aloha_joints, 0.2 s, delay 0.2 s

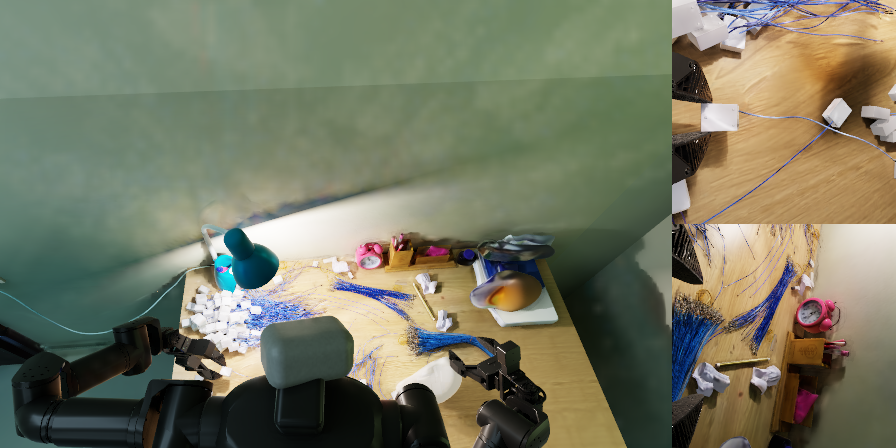R joints 32 -9 -59 -139 -2 44 78, 271 -437 221, 74 34 -58, 40 -92 -2, 92. L joints -3 90 -45 -114 12 -4 -45, 220 292 47, -13 -49 -86, -97 23 2, 24. Camera -106 -42 1388, 56 -1 -83, 1 -100 3
[-0.047, 1.574, -0.789, -1.995, 0.213, -0.078, -0.783, 0.26, 0.552, -0.150, -1.027, -2.417, -0.042, 0.761, 1.367, 1.00]

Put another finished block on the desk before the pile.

[-0.128, 1.414, -0.740, -1.843, 0.019, -0.304, -1.058, 0.00, 0.552, -0.150, -1.027, -2.417, -0.042, 0.761, 1.367, 1.00]
